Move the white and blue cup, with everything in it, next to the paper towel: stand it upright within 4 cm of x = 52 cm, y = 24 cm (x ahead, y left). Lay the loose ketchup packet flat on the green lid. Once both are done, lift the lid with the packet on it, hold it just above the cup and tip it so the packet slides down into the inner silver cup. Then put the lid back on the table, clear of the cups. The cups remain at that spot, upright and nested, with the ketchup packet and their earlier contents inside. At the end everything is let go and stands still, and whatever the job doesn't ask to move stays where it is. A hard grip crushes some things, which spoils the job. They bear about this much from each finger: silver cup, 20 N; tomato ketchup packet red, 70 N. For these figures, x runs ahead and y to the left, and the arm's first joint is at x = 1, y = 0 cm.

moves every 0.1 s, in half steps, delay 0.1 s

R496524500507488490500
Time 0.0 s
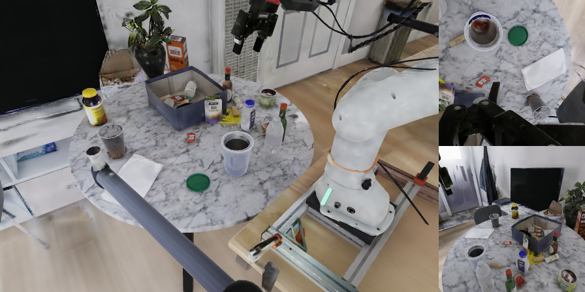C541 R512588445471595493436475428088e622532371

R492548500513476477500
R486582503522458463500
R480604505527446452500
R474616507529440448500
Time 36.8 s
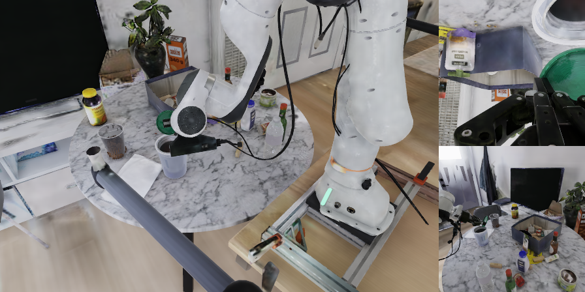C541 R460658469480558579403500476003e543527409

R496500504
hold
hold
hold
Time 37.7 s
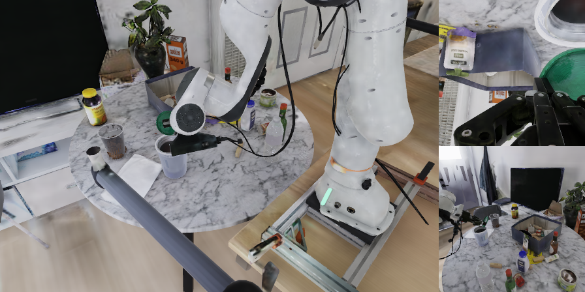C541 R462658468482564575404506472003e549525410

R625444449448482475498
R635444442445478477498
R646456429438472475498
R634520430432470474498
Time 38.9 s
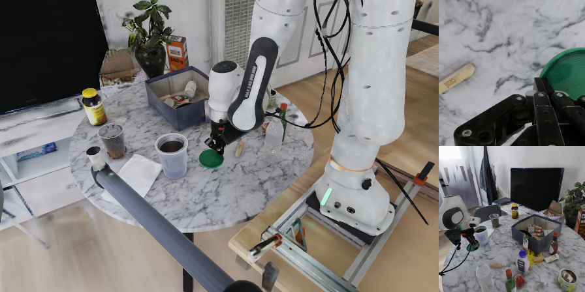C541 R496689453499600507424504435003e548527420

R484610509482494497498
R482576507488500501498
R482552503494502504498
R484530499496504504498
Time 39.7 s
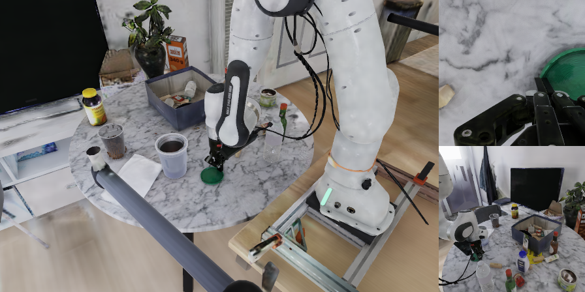C541 R495705454502600501427502431003e534539431

R492500498498506504498
R494500498498504504498
hold
hold
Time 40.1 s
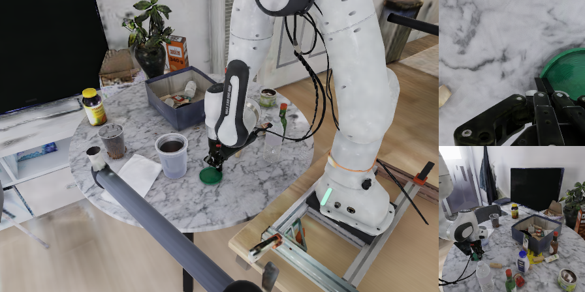C541 R494705454500600500426500433003e534539432

hold
hold
hold
hold
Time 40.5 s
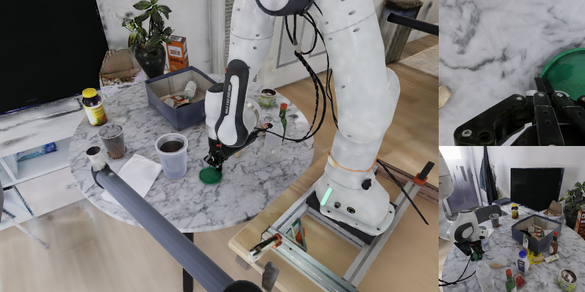C541 R494705454500600500426500433003e534540433

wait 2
R502498500500500500520
R502498500500500500520
R502498500500500500518
R502498500500500500509
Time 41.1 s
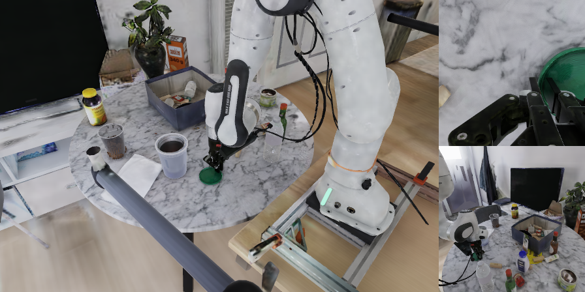C541 R494705454500600500426500433022e535539433

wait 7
R500478500
R500456500
R500436500500500500511
R504420498500500498511
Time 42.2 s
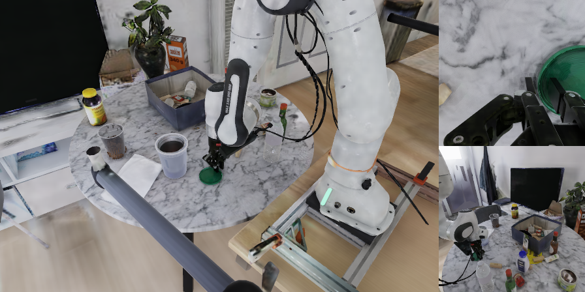C541 R493703454499600500426499433024e537537432

R508412496500500496527
R510408493500500496519
R512414491498500496531
R514422491498500496522
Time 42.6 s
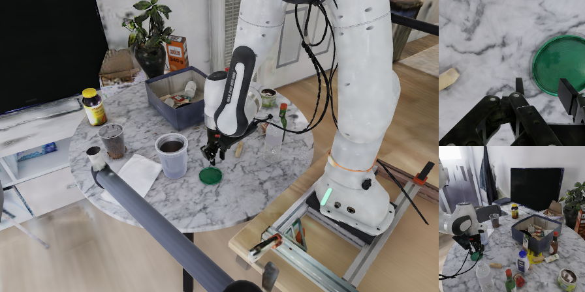C541 R492692455498600501426499433052e543531428

R514438493498500496518
R514452493498500496509
R512468493498500496506
R510480493
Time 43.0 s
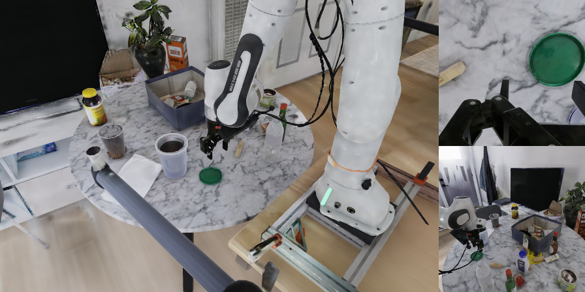C541 R493686455498600501426499433070e549527424

R510486495
R508490496
R508490496
R506490496
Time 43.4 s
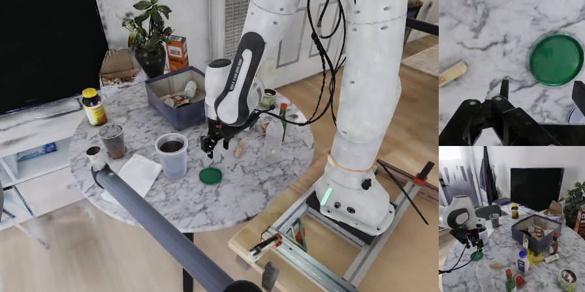C541 R494685454499600500426499433071e550526424

R504488498
R502490498
R500494500
hold
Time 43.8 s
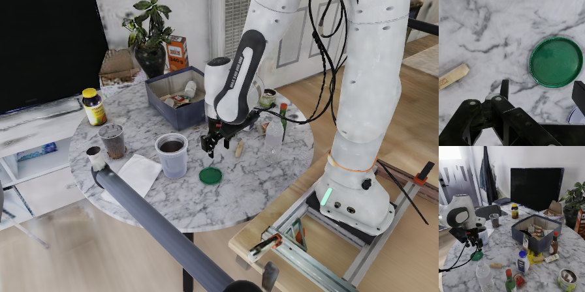C541 R494684454500600500426500433071e551525423

hold
hold
hold
hold
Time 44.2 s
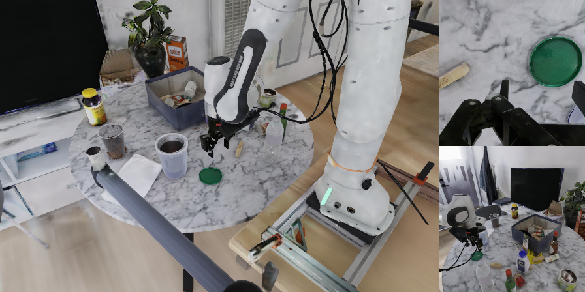C541 R494683454500600500426500433071e552525423

hold
hold
hold
hold
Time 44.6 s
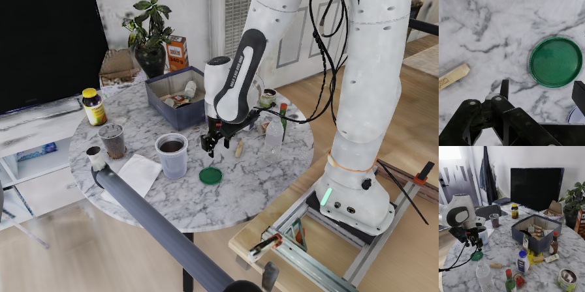C541 R494684454500600500426500433071e552525423

hold
hold
hold
hold
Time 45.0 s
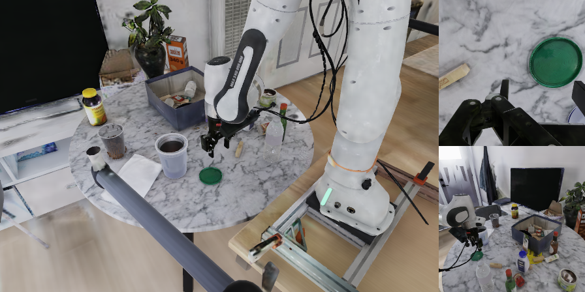C541 R494684454500600500426500433071e552525423

done
